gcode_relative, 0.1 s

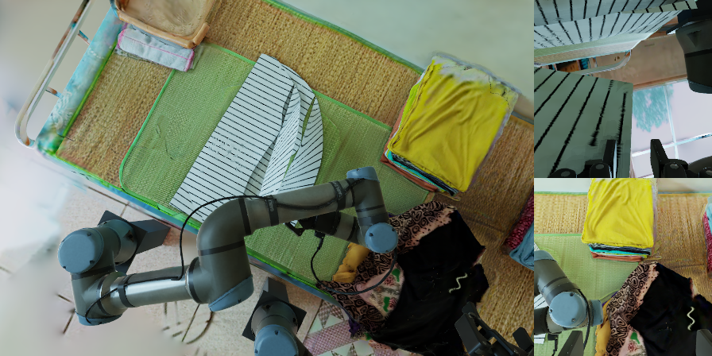R 339 -532 568, 49 -1 -87, 0 -100 1, 88. L 352 -134 174, -17 98 -4, -97 -16 18, 31. Camera 340 -108 1152, 7 4 -100, 45 -90 0

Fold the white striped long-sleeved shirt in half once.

T2 G91 G1 X-1.2 Y-4.0 Z3.0 A-0.8 B-0.1 C0.0 S45.1
